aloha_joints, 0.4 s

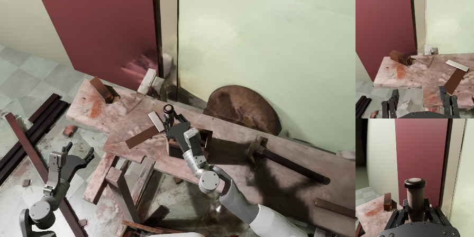R joints 32 29 -48 -113 40 16 -30, 540 9 265, 89 44 10, 44 -90 5, 26. L joints 12 28 -28 -126 -29 45 -25, 469 322 184, 93 -27 -24, -28 -96 -1, 72. Camera 48 10 1171, 47 -3 -88, -4 -100 1
[0.216, 0.484, -0.496, -2.204, -0.508, 0.790, -0.443, 1.00, 0.558, 0.510, -0.845, -1.977, 0.699, 0.283, -0.521, 0.35]

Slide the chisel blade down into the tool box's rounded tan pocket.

[0.216, 0.484, -0.496, -2.204, -0.508, 0.790, -0.443, 1.00, 0.541, 0.485, -0.882, -1.917, 0.644, 0.203, -0.516, 0.00]
